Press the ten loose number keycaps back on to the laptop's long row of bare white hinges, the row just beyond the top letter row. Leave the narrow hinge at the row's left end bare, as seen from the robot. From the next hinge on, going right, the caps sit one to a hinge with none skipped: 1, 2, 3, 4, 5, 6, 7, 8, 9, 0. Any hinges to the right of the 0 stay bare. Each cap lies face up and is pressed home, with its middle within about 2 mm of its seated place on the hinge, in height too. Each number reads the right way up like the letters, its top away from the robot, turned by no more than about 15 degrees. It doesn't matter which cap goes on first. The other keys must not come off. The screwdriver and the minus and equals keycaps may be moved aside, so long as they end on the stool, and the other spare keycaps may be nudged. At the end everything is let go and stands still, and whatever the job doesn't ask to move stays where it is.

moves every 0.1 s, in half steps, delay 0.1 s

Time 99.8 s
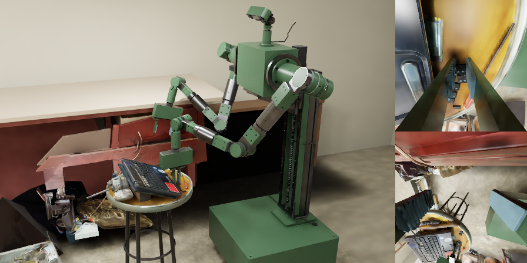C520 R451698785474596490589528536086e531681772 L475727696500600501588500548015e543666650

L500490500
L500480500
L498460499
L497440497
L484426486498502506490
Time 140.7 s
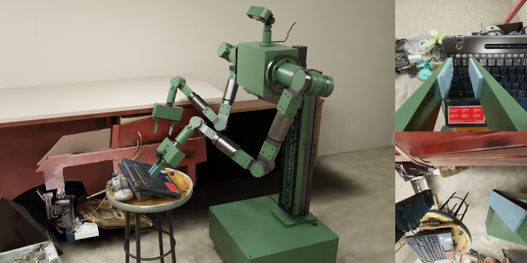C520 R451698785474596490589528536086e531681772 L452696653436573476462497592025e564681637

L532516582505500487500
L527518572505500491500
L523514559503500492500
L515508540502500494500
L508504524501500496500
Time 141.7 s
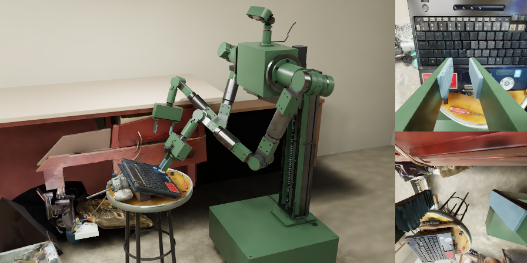C520 R451698785474596490589528536086e531681772 L460700674444580479461497592025e563680649

hold
hold
hold
hold
hold
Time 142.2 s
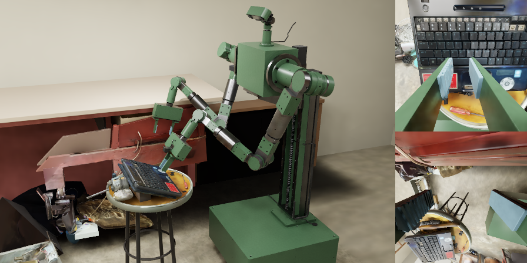C520 R451698785474596490589528536086e531681772 L460700674444580479461497592025e563680649

hold
hold
hold
hold
hold
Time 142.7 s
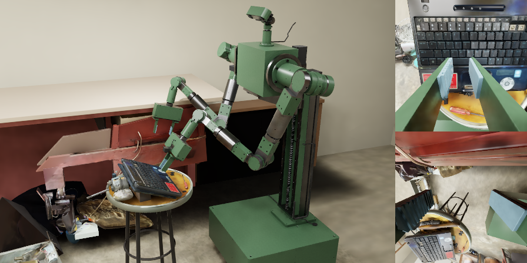C520 R451698785474596490589528536086e531681772 L460700674444580479461497592025e563680649

hold
hold
hold
hold
hold
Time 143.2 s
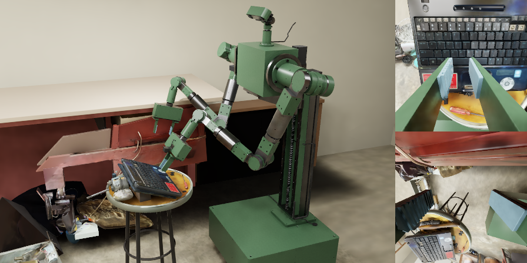C520 R451698785474596490589528536086e531681772 L460700674444580479461497592025e563680649

done
